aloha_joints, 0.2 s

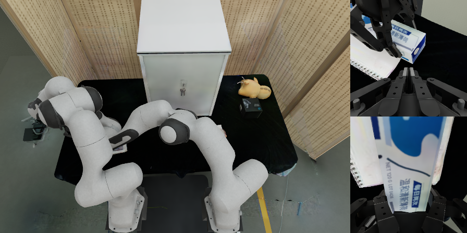R joints 37 65 40 -77 -34 147 115, 279 499 43, -10 37 -92, -99 -17 4, 58. L joints 23 43 22 -101 -11 96 146, 336 559 47, -53 -46 -71, -64 76 -1, 4. Camera -194 2 1182, 52 0 -86, 1 -100 1
[0.399, 0.754, 0.378, -1.758, -0.200, 1.671, 2.548, 0.05, 0.651, 1.140, 0.698, -1.351, -0.597, 2.566, 2.010, 0.68]

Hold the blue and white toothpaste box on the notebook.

[0.406, 0.773, 0.368, -1.749, -0.203, 1.679, 2.542, 0.04, 0.757, 1.012, 0.535, -1.471, -0.739, 2.704, 2.224, 0.68]
